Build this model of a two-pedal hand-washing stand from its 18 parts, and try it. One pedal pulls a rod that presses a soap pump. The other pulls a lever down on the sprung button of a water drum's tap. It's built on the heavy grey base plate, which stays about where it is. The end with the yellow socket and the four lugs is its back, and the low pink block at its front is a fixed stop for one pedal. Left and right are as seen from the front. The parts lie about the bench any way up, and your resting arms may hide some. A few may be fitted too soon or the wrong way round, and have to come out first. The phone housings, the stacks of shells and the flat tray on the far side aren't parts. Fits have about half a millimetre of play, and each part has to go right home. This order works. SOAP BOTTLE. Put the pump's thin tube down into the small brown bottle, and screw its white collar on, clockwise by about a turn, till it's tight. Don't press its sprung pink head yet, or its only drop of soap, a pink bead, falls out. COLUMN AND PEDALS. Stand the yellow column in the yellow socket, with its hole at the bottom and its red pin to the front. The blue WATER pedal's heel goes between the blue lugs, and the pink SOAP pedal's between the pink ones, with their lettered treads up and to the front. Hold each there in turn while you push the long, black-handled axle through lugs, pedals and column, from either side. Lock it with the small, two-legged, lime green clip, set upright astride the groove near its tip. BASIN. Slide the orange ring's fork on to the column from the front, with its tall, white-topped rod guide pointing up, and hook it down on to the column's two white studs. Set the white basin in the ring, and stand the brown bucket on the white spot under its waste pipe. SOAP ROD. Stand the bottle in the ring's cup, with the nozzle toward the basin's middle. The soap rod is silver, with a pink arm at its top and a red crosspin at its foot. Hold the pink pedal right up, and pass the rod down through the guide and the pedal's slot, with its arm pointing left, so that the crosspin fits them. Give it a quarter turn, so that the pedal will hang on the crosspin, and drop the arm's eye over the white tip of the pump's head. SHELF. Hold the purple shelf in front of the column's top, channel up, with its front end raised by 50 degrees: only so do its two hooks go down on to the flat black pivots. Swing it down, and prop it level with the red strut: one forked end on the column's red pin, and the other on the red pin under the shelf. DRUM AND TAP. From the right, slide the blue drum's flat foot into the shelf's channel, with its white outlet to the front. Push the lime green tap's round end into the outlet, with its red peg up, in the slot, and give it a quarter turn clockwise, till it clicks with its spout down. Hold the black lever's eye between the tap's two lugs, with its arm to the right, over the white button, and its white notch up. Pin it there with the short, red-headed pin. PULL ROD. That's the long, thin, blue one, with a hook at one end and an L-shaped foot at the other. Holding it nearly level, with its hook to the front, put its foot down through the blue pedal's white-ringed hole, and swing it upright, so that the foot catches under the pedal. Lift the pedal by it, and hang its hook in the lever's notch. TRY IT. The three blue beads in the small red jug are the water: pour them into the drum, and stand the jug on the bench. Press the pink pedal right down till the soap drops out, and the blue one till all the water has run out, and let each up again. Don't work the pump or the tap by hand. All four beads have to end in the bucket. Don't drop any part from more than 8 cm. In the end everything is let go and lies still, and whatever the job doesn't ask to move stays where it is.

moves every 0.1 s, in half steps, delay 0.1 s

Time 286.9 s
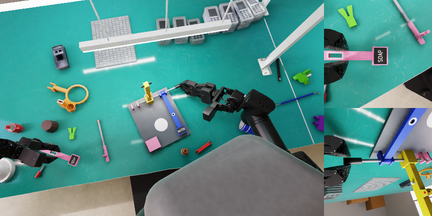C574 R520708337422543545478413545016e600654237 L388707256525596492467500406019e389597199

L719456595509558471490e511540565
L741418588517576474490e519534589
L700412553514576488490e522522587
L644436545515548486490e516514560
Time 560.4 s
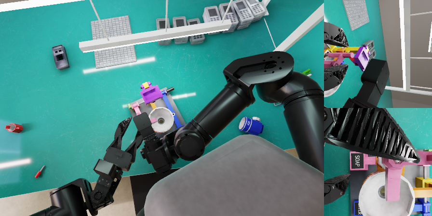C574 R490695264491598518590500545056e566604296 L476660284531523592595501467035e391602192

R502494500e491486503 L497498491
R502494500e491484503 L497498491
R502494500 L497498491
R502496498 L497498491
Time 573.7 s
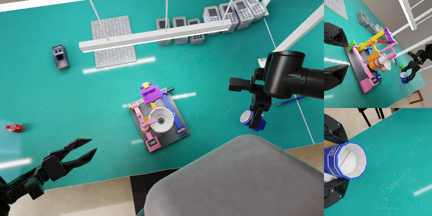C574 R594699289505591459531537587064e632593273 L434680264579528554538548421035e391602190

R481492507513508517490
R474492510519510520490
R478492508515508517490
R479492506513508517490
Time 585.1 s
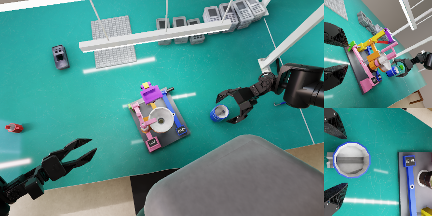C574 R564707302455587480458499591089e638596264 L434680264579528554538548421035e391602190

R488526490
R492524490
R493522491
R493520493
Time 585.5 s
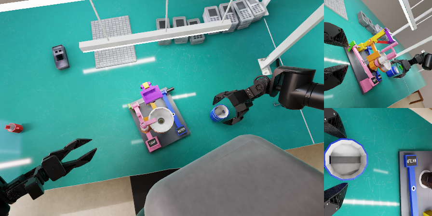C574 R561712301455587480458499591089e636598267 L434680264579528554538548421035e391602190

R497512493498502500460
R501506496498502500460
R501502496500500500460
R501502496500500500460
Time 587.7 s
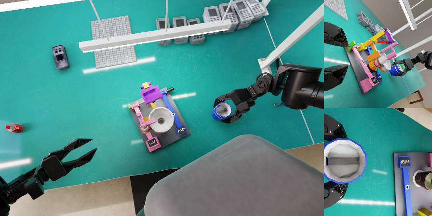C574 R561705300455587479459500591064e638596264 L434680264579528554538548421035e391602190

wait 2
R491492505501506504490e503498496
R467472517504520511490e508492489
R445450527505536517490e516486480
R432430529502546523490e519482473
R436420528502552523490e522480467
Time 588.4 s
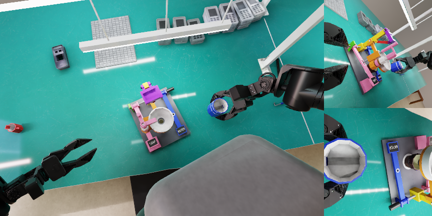C574 R553698304444582491478495597064e640594261 L434680264579528554538548421035e391602190

R450424520499552518490e523480463
R463432502496548511490e521482463
R478446488495540505490e518484467
R487460480495528503490e513488472
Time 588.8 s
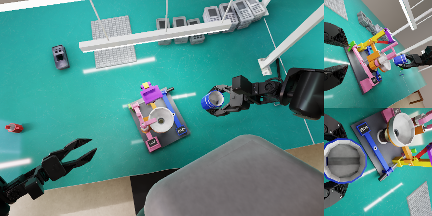C574 R544684308436576513516496599064e644590255 L434680264579528554538548421035e391602190

R495478483498516502490e509492481
R499492492e503496492
R501500496
hold
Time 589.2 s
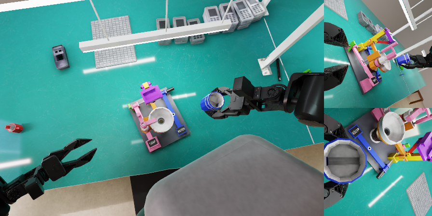C574 R543680305437576519526498596064e645589251 L434680264579528554538548421035e391602190

hold
hold
R496498501e499500504
R482492509499502504490e496502511
R460480519501506508490e490502525
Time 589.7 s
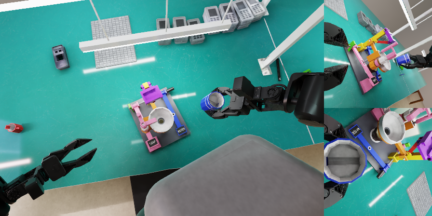C574 R542680306437575519527499596064e645589252 L434680264579528554538548421035e391602190

R446472533502512511490e484502536
R432462541504514513490e478502547
R423456546502516514490e470500554
R417452547500518514490e463498561
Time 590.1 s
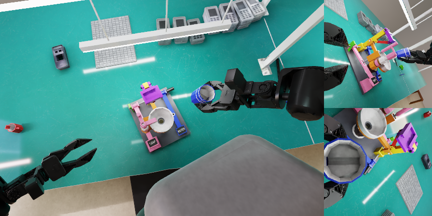C574 R530674312433570526536500593064e641589260 L434680264579528554538548421035e391602190

R417452547500522512490e456494566
R417450545498524510490e450490566
R422458539493526505490e444488567
R427462534492526501490e438484566
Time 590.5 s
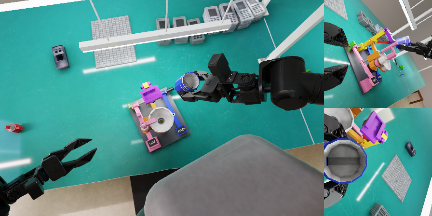C574 R514665321434566536552506585064e632588273 L434680264579528554538548421035e391602190

R434464527492526499490e435480562
R446472517491526494490e431476557
R456482507490526488490e428474553
R466490498489524484490e427474546
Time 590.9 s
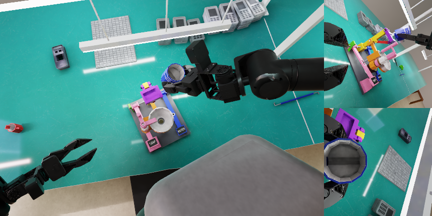C574 R503659325445571543569510571064e619584285 L434680264579528554538548421035e391602190

R475492490489522482490e430474539
R484492487491520480490e434474531
R491494482494516479490e439474526
R497494481493514481490e448478519
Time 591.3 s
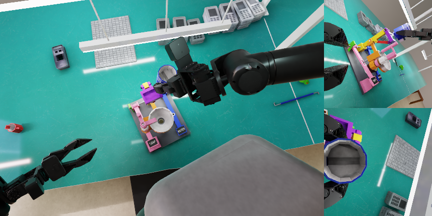C574 R499659322463582544581505558064e606579293 L434680264579528554538548421035e391602190

R499494484494510485490e457482513
R500494490498508487490e468486509
R499496496499504492490e479490504
R496496499e491496503
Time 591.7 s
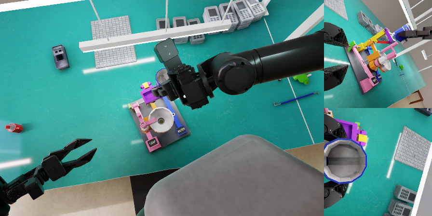C574 R500659318476587543585498553064e598576295 L434680264579528554538548421035e391602190

R499496504
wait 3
R500502502
R500506502
R502508500
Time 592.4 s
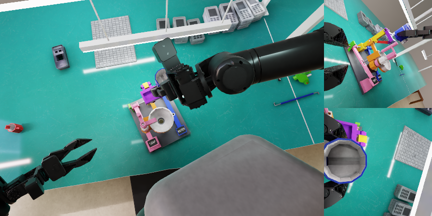C574 R500659318477587543585497552064e597576296 L434680264579528554538548421035e391602190

R500506498
R500504498
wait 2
R500508498
R498512498
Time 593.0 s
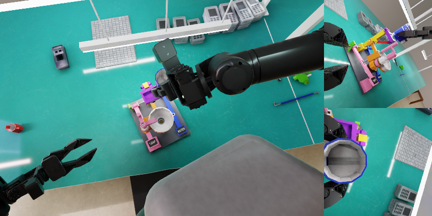C574 R500659318477587544585497552064e597576296 L434680264579528554538548421035e391602190

R498510498
R498508498
R500510500
R500510500
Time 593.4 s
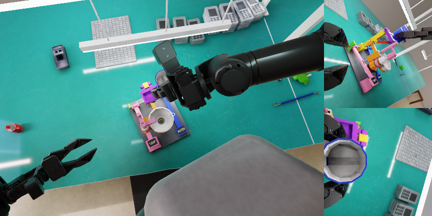C574 R500661318477587543585497552064e596577296 L434680264579528554538548421035e391602190

R496506497
R492502497
R494502497
R495502495
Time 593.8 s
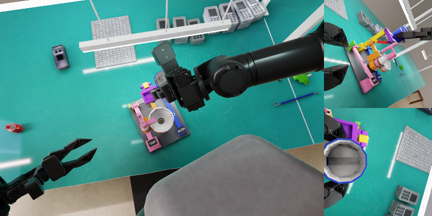C574 R499662318476587544585497552064e596578296 L434680264579528554538548421035e391602190

R493502495
R493502495
R494502499
R495502503
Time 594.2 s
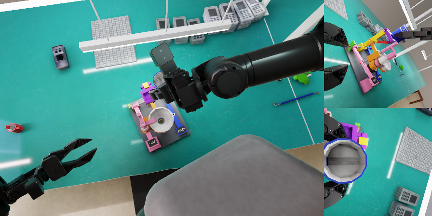C574 R498662317476587544585497552064e595578296 L434680264579528554538548421035e391602190

R494502499500504500490
R493502495500506500490
R493502493498506500490
R493502493498506502490
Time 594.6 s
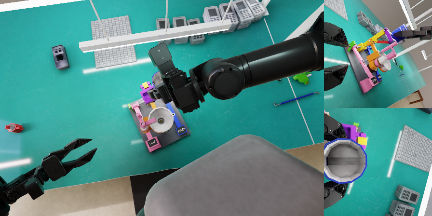C574 R497662317478587544587497550064e593578297 L434680264579528554538548421035e391602190

R497502495
R499502496
hold
hold
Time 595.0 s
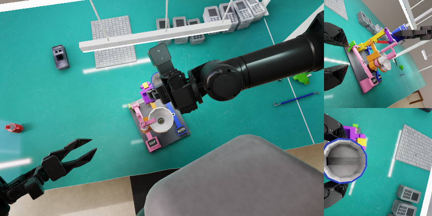C574 R496662317478587544588498548064e592579297 L434680264579528554538548421035e391602190

hold
R495502495
R491502494
R491500494500502500490
R494500497
R493500495
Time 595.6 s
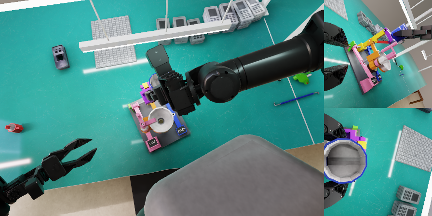C574 R495662316479587545588498547064e591579297 L434680264579528554538548421035e391602190

R493500495498502500490
R492502497
R492502497
R494500497
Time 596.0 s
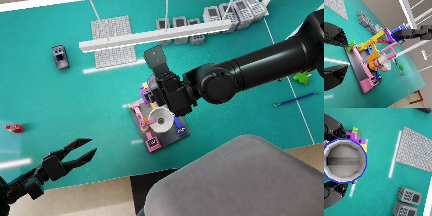C574 R493662315479587544589498546064e589579298 L434680264579528554538548421035e391602190

R494500497e492488501
R494502497e490486500
R494500497
R494500497
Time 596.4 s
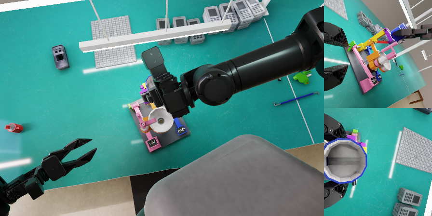C574 R492662314479587544589498546064e587578298 L434680264579528554538548421035e391602190

R496502499
hold
hold
hold
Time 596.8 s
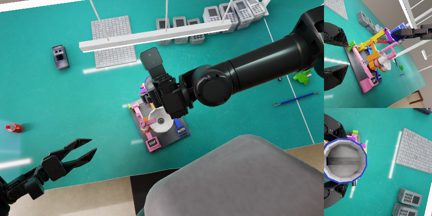C574 R491662314479587544589498546064e586578298 L434680264579528554538548421035e391602190

hold
R496500497
R490500496
R489500494
R491502494
R490502496500502502490
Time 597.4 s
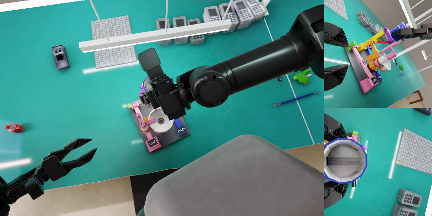C574 R490662313479587544589498546064e584578298 L434680264579528554538548421035e391602190

R490500496
R492500497e486486500
R494500497e484484499
R496500497
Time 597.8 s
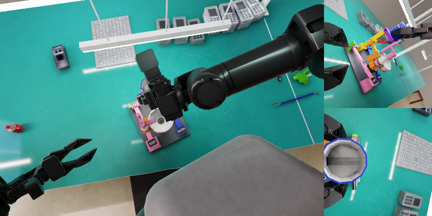C574 R488662312479587544589499545064e582578298 L434680264579528554538548421035e391602190

R496500497
R494500497500502498490
R494500497
R492500497
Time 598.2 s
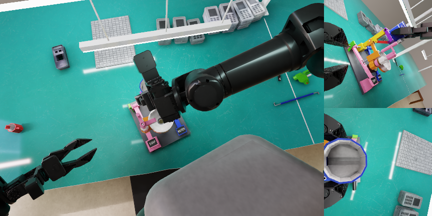C574 R487662312480587545589498545064e580577299 L434680264579528554538548421035e391602190

R494500497
R494500497
R494500497e488486500
R494500497e490486498
